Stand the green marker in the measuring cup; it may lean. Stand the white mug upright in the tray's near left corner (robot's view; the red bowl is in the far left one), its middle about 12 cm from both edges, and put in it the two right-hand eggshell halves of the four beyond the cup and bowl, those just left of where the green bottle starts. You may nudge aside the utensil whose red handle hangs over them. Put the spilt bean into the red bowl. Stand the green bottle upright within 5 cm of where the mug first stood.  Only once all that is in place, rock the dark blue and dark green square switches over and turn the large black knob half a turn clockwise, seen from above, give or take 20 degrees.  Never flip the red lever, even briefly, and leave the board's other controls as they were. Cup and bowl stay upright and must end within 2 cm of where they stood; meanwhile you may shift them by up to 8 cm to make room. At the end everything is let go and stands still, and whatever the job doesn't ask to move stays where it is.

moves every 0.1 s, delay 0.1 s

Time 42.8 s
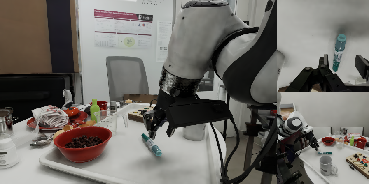C509 R515552362486589543405500468046e570405295

hold
R499509501
R498518501
R496527504
R495532508
R495530510
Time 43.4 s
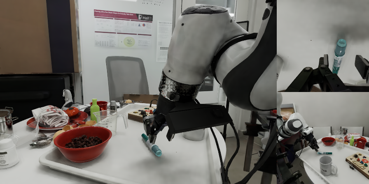C509 R515556361486590542405501467046e568408296

R495526510
R495521508
R495517505
R496511503
R497507501
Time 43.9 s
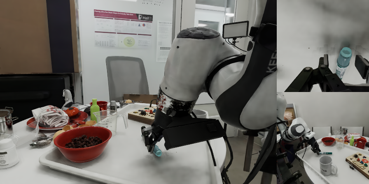C509 R514564364486589543406501467046e563415298

R498503501
R499502500
hold
hold
hold
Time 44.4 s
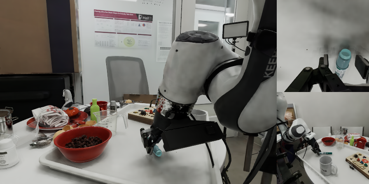C509 R513565364486589543406501467046e562416298

hold
hold
hold
hold
R500500500500499500460
